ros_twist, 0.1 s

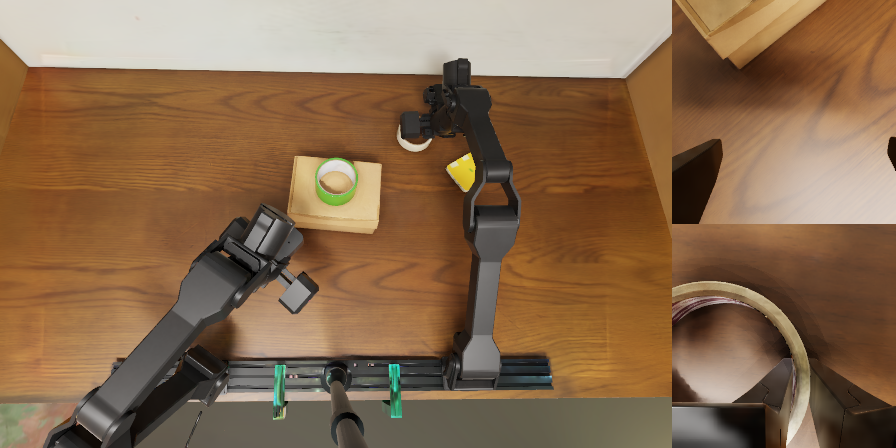R 573 -249 20, 33 3 -94, 6 -100 -1, 6. L 207 105 156, 34 -24 -91, -68 -73 -7, 86. Camera 23 38 895, 33 -5 -94, -2 -100 4

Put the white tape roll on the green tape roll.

right_twist: {linear: {x: 0.000, y: 0.000, z: 0.000}, angular: {x: 0.00, y: 0.00, z: 0.00}}
right_gripper: {position: 0.000}
left_twist: {linear: {x: 0.000, y: 0.000, z: 0.000}, angular: {x: 0.00, y: 0.00, z: 0.00}}
left_gripper: {position: 0.086}
